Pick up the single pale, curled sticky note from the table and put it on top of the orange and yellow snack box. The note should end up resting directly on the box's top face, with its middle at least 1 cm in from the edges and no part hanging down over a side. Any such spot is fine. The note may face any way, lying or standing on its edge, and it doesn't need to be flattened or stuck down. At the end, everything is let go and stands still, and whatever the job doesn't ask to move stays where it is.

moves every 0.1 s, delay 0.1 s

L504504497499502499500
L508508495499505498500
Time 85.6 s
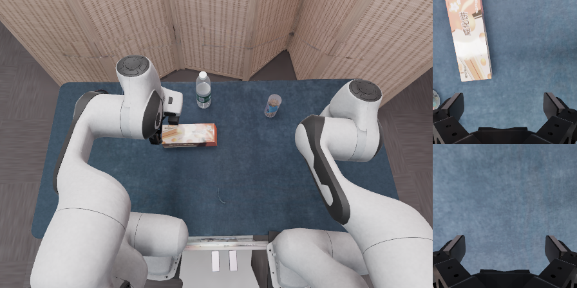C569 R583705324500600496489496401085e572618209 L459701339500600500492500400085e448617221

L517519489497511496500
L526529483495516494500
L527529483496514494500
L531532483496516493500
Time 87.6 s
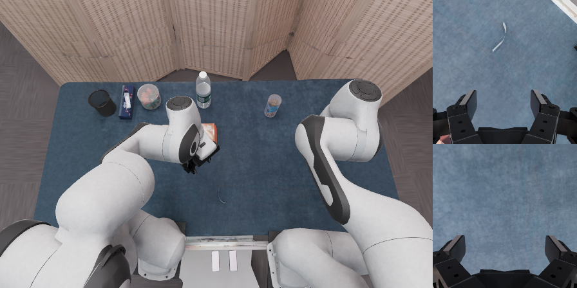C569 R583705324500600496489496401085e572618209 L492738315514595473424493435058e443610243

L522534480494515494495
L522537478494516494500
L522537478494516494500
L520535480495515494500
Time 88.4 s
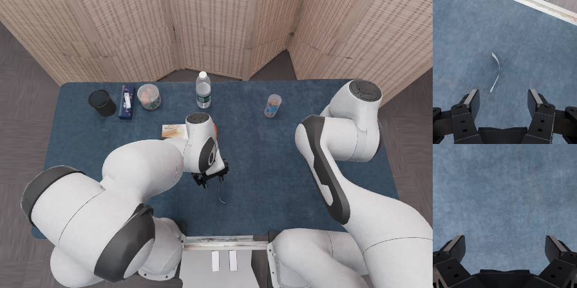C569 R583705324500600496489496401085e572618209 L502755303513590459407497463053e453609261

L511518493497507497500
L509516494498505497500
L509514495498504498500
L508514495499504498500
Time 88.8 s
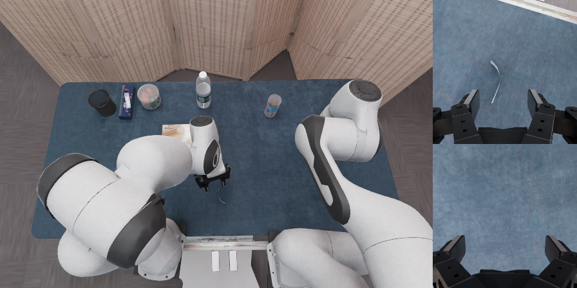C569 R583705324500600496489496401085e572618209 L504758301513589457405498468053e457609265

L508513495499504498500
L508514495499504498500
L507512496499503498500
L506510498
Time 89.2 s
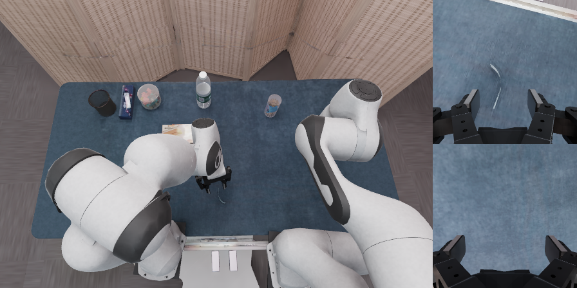C569 R583705324500600496489496401085e572618209 L505760300513589456404500471053e458609267

L505508499
L505507500
L505506500
L505506499
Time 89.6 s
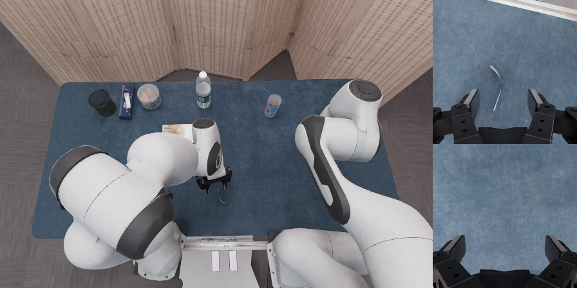C569 R583705324500600496489496401085e572618209 L505760300513589455404500472053e460610268

L504506499
L503505499
L501503500
hold
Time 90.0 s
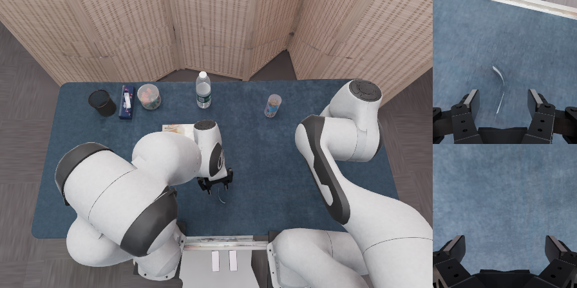C569 R583705324500600496489496401085e572618209 L506762299513588455404500472053e461610269

L499499502
L499498501
L499498500
L500498499
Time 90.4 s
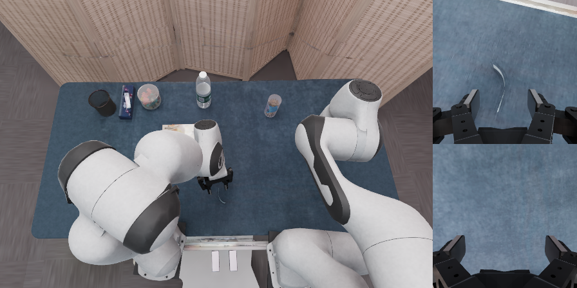C569 R583705324500600496489496401085e572618209 L506762300513588455404500472053e462610270

L500498499
L500498499
L500498499
L500498499
L500498499
L500498499
L500498499
L500498499
L500498499
L500498499
L500498499
L500498499
L499499498
L499500498
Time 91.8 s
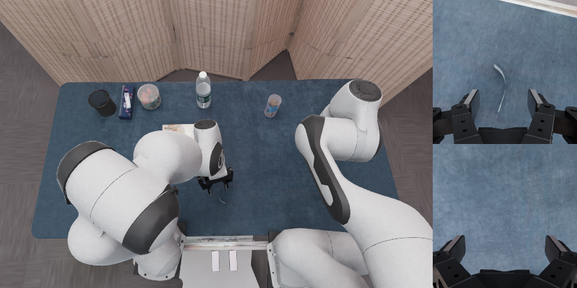C569 R583705324500600496489496401085e572618209 L506761300514588455404501472053e461610269

L498500499
L498500499
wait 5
L501507498500501501500
L501514494500502501500
L502518493500503501494
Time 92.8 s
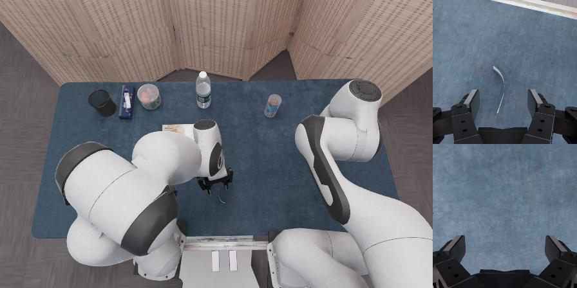C569 R583705324500600496489496401085e572618209 L506762299513588455404500472053e461610269

L503521493500503500494
L504522495500502501490
L503522496
L503521498500502501492
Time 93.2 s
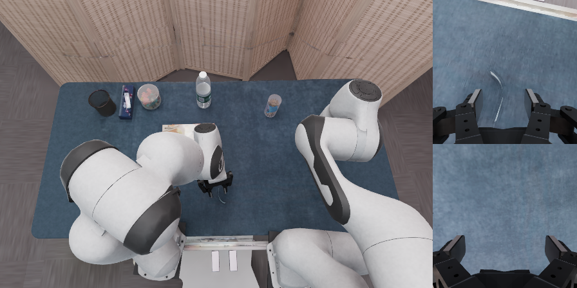C569 R583705324500600496489496401085e572618209 L506764296513588454404500473042e463610271

L504519498
L504518499501501501493
L504516500
L504515500501501501493
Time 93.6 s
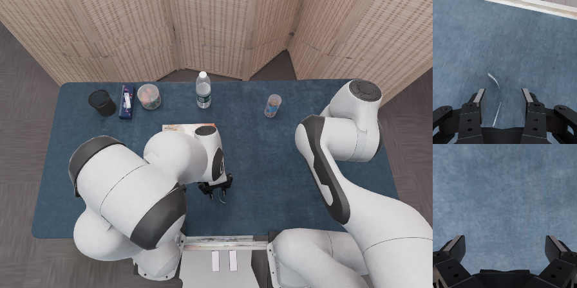C569 R583705324500600496489496401085e572618209 L506766295513588454404500474034e465611272

L504514500
L504513501500501500492
L504513501500501500495
L503513501500501500492
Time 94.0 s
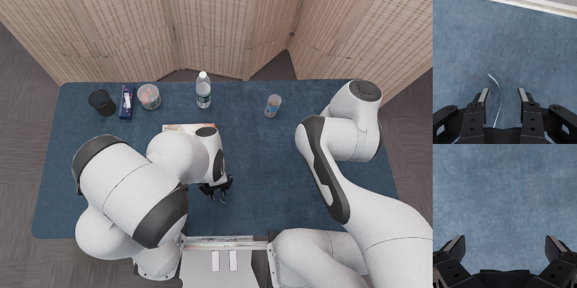C569 R583705324500600496489496401085e572618209 L506767295513588454404500473026e466611272

L503513501
L503513502501501501493
L503512502
L504512502501501501493
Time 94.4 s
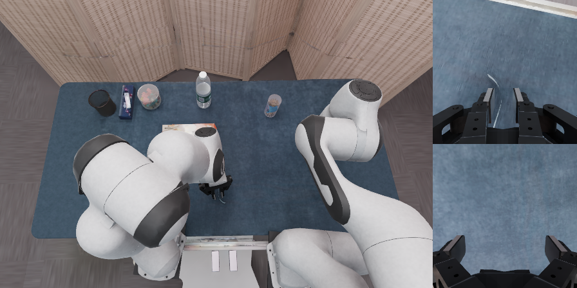C569 R583705324500600496489496401085e572618209 L506767295513588455404501473018e467612273

L504511502
L503510501500501501492
L503507502500501501495
L503504502500501500486
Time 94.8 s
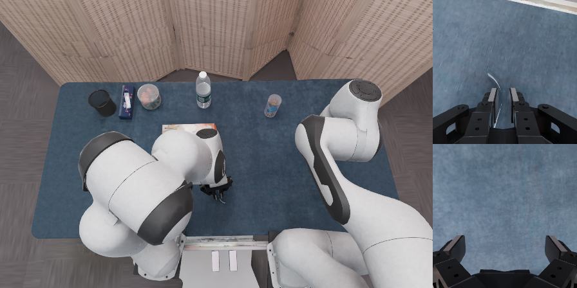C569 R583705324500600496489496401085e572618209 L507770295512588455403500474010e468612274

L502501502500500500490
L502499502500500499491
L501499501
hold
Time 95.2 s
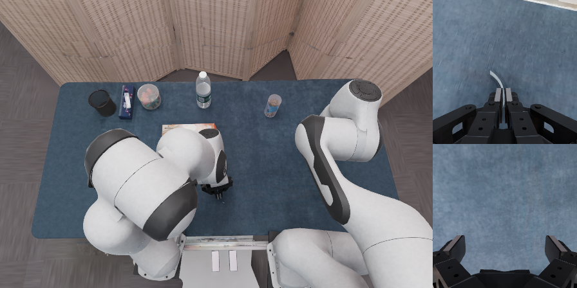C569 R583705324500600496489496401085e572618209 L507770295512588455403500475003e469613275

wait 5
L499495500
L499490501
L499477500
L499464500
L498452500
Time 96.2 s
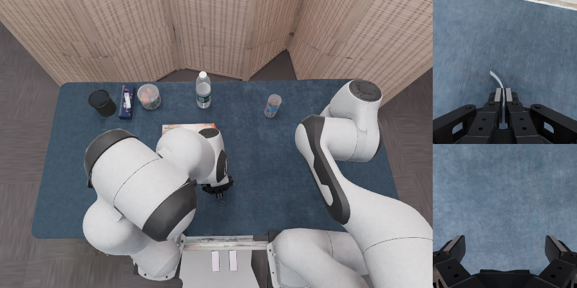C569 R583705324500600496489496401085e572618209 L508767295511588454403500476003e466611272

L497444500
L494451500
L491461499
L487476497
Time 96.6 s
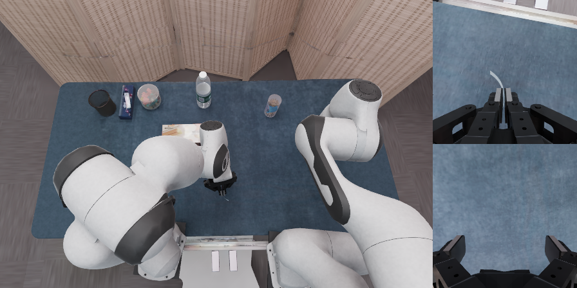C569 R583705324500600496489496401085e572618209 L511755297514588454403502476003e458609265

L485487496
L485493495500499503497
L486496496500499504497
L487495497500499504497
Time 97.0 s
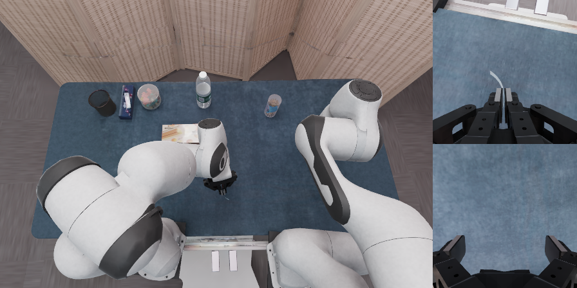C569 R583705324500600496489496401085e572618209 L510754296514588455403502475003e455609262

L487495498500499503497
L490495498
L493495498
L496496499
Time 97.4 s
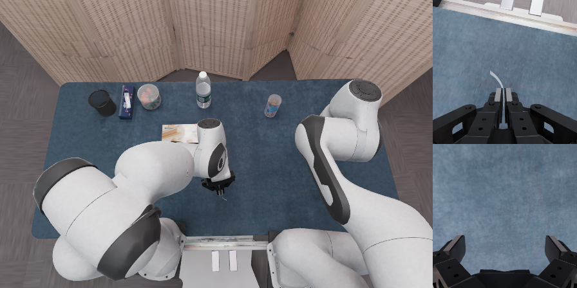C569 R583705324500600496489496401085e572618209 L507753296512588454403500475003e454609260

L499497499
hold
hold
L501502501
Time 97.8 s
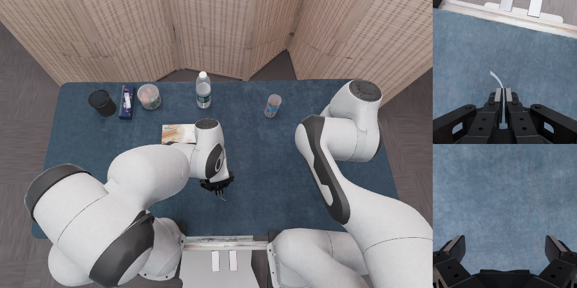C569 R583705324500600496489496401085e572618209 L507752295512588455403500474003e452608259

L501502500
L501502500
L501502500
L501502500
L501502500
L501502501
L501502501
L501502501
L501502501
L501502501
L501502501
L501501501
L502500502
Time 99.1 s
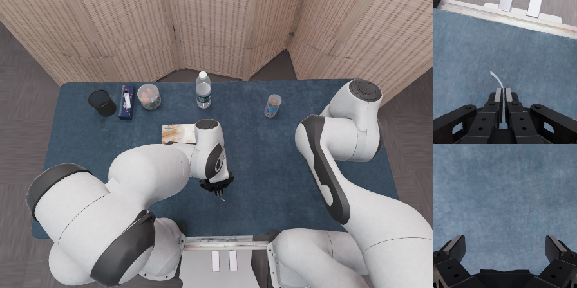C569 R583705324500600496489496401085e572618209 L507753295512588454403500474003e452609259

L502500502
L499498507
L496496511
L491492524
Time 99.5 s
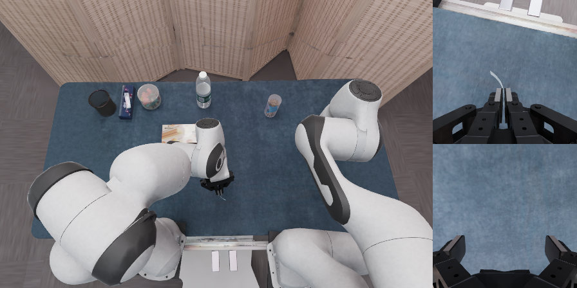C569 R583705324500600496489496401085e572618209 L507752296512589455403500475003e453609260

L486489535
L485488535
L483489539
L482490540
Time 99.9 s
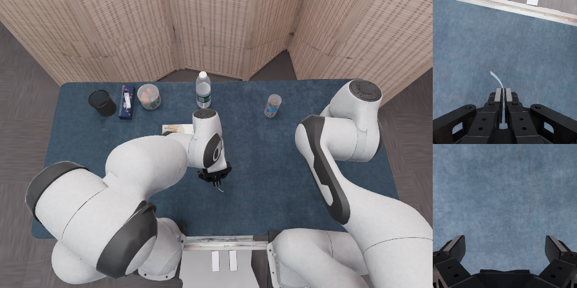C569 R583705324500600496489496401085e572618209 L503749308512589456403500474003e453609262

L481490542
L486493531
L486494532
L485495534
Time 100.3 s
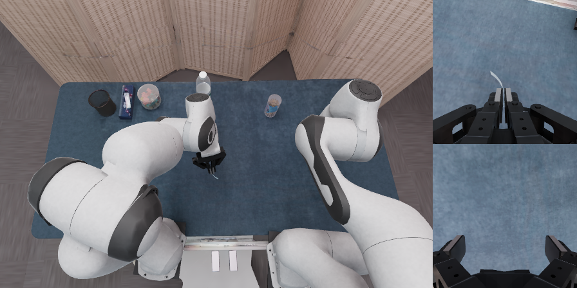C569 R583705324500600496489496401085e572618209 L499747318512589456404500474003e454609267

L483495540
L486495531
L485496533
L484497535
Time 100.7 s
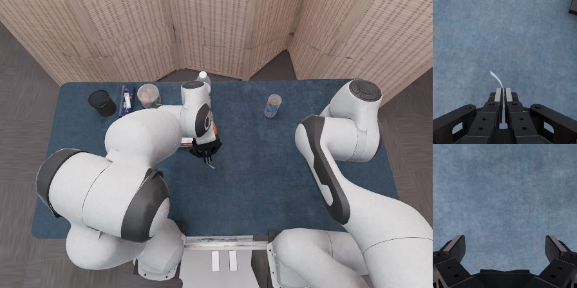C569 R583705324500600496489496401085e572618209 L495746328512589456404500473003e456610272

L482497540
L485497531
L485499533
L485500535
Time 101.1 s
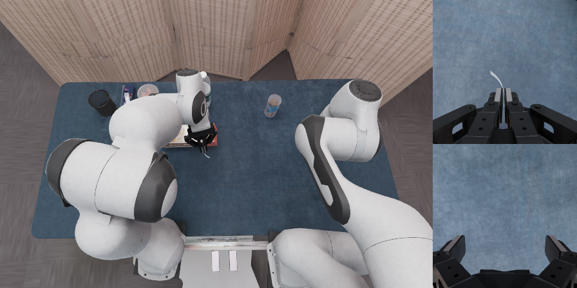C569 R583705324500600496489496401085e572618209 L491746338512589456404500473003e459612278

L483500540
L486500531
L485504532
L486507530
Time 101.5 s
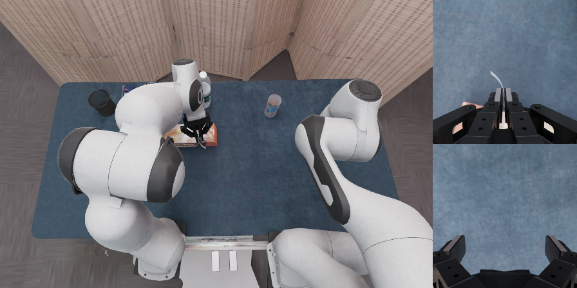C569 R583705324500600496489496401085e572618209 L487747350512589456404500474003e462615286

L487508530
L488507528
L490508522
L493508516
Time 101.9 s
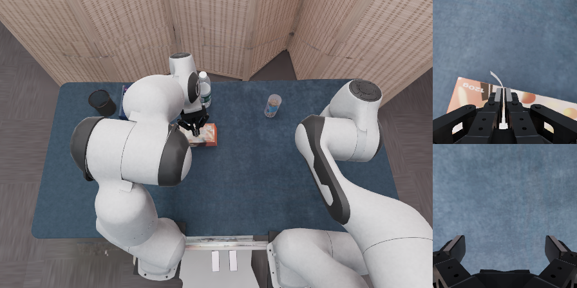C569 R583705324500600496489496401085e572618209 L483751357511589456403499474003e464618292

L495507511
L497505508
L498503507
L499500505
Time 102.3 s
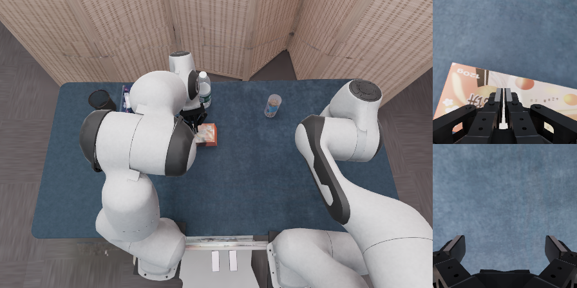C569 R583705324500600496489496401085e572618209 L482754360510589455403498475003e465620297

L499501504
L500502503
L500503503500500497497
L501501503500499497497
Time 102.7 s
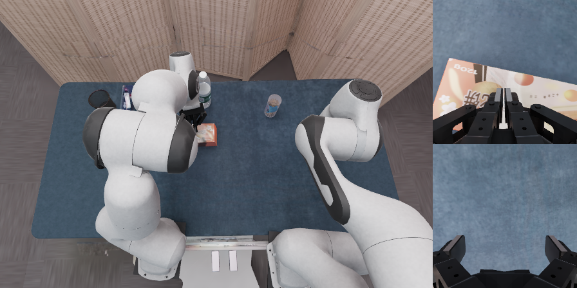C569 R583705324500600496489496401085e572618209 L481756360509588454403497475003e466621299

L502500503500499497497
L502498503501499497497
L502496503501499496497
L502496503501499496497
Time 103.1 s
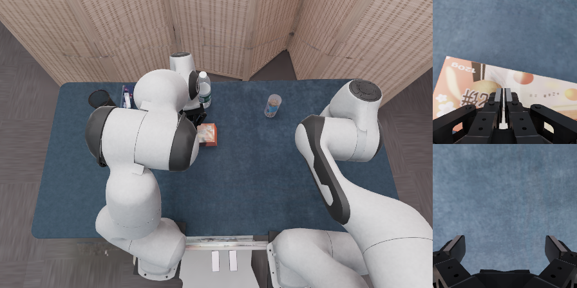C569 R583705324500600496489496401085e572618209 L481757361509588454403497475003e466622300

L502495502501499496497
L503496502501499497497
L503496500
L503497499
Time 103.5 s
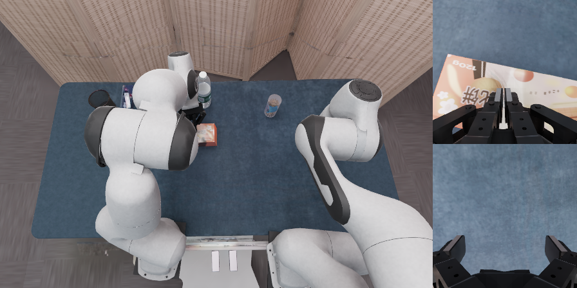C569 R583705324500600496489496401085e572618209 L481757362511588454403499475003e466622300

L503497498
L502497498
L501497498
L500497498
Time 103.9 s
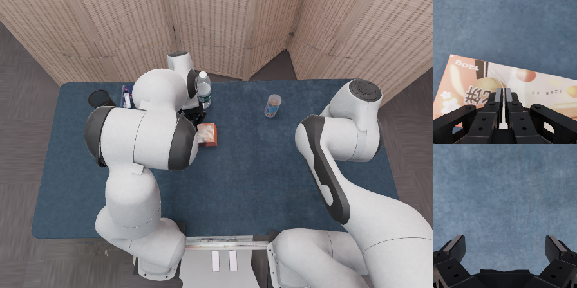C569 R583705324500600496489496401085e572618209 L482756362511588455403500475003e466622300

L500498498
L499499497
L499500497
L499501497
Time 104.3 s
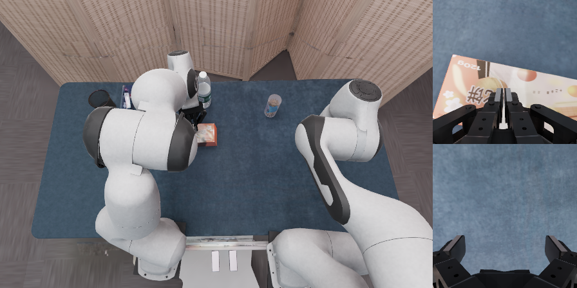C569 R583705324500600496489496401085e572618209 L482756362512588455403500475003e466622299

L499501498
hold
hold
hold
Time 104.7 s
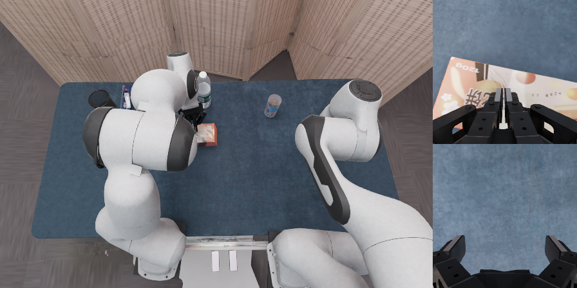C569 R583705324500600496489496401085e572618209 L482756361512588455403500475003e465622299

hold
L500501501
L500503500
L500503500500500500525
L500503500500500500525
L500502500499500500525
L500502500499500500512
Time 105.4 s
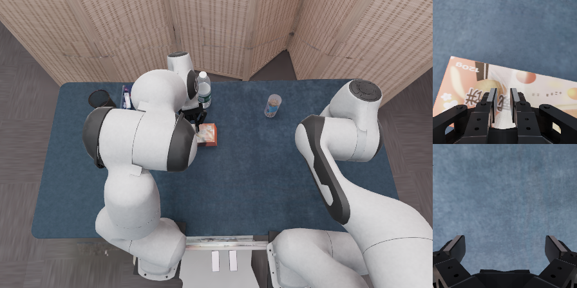C569 R583705324500600496489496401085e572618209 L482756361512589455403500475028e465622299

hold
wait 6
L499497503
L499492506
L497478514500500500526
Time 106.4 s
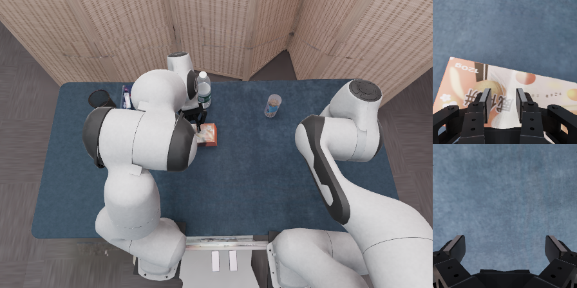C569 R583705324500600496489496401085e572618209 L482756361512588454403500475028e465622299

L496465521500500500526
L494454526501500500540
L491447528501500501535
L490454522501501502531
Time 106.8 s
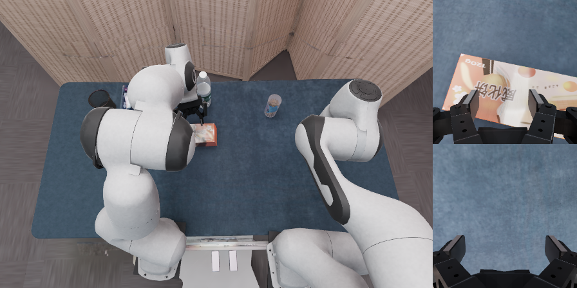C569 R583705324500600496489496401085e572618209 L482745368514588454403502474072e464621299

L490463516501501503519
L491478509501500503507
L493488504500500504500
L493494501500500504500
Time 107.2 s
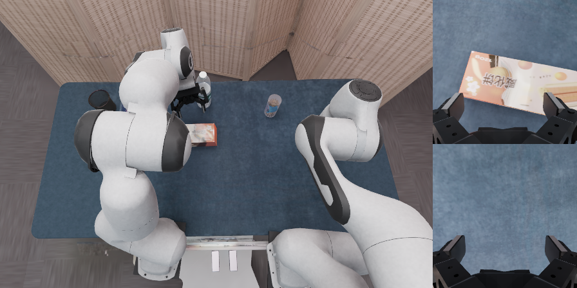C569 R583705324500600496489496401085e572618209 L481739371515588454403503475085e463620298

L493495500500500504500
L493495500500500504500
L493495500500500504500
L494495501501500503500
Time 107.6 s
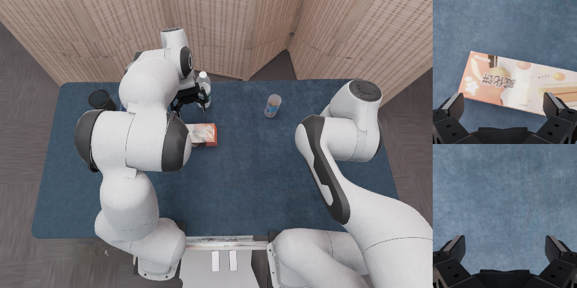C569 R583705324500600496489496401085e572618209 L480739371514588454403502474085e463620298

L496496501
L499497500
L501498499
L502499498
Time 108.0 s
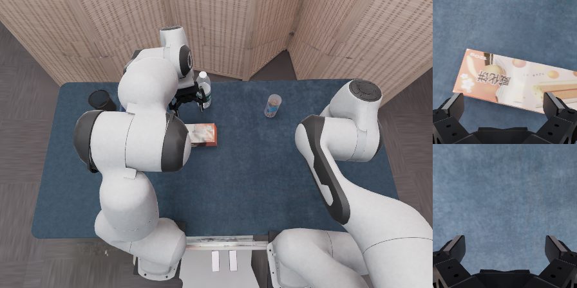C569 R583705324500600496489496401085e572618209 L479738371512588455403500474085e462620297

L501500498
L500501498
L499501498
L499501498
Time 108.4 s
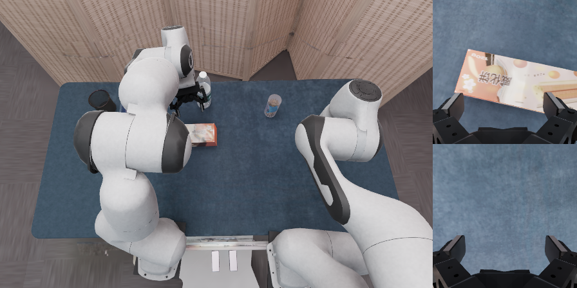C569 R583705324500600496489496401085e572618209 L479738371512588455403500474085e463620297

L499501498
hold
hold
hold
hold
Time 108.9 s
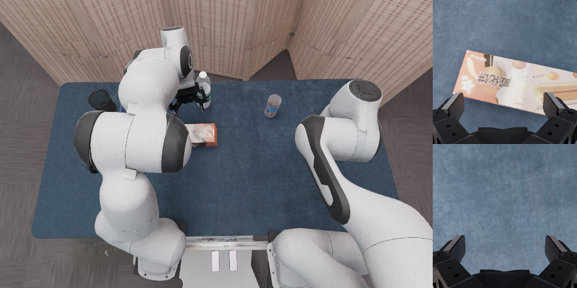C569 R583705324500600496489496401085e572618209 L479738371512588454403500474085e463620297

hold
hold
hold
hold
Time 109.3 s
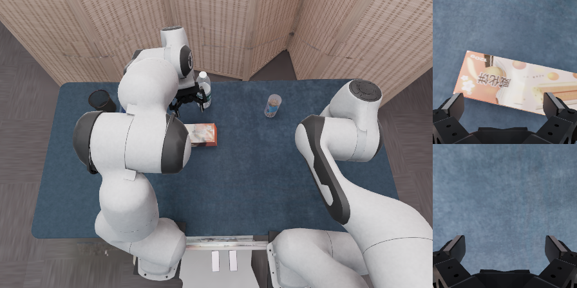C569 R583705324500600496489496401085e572618209 L479738371512588455403500474085e462620297

hold
hold
hold
hold
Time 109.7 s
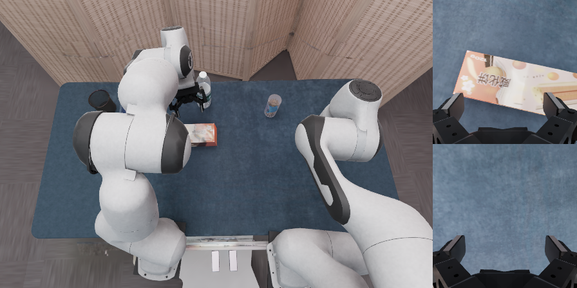C569 R583705324500600496489496401085e572618209 L479738371512588455403500474085e462620297

hold
hold
hold
hold
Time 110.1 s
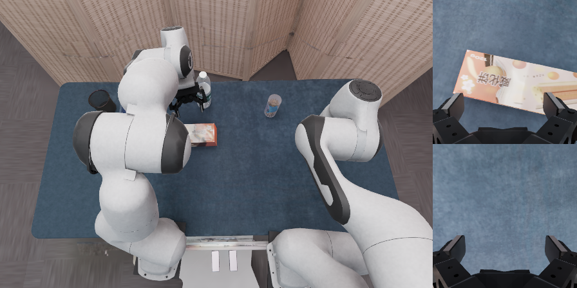C569 R583705324500600496489496401085e572618209 L479738371512588455403500474085e462620297

done
